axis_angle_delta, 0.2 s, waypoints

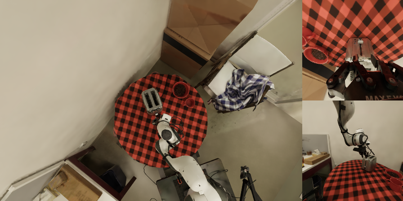R 711 69 223, 33 -1 -94, -2 100 -2, 42. Camera 734 124 1544, 10 -3 -99, -34 -94 0

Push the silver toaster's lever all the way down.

position: -2.8 0.0 2.8; rotation: 0.45 0.89 0.02 1.1; gripper: 8.3
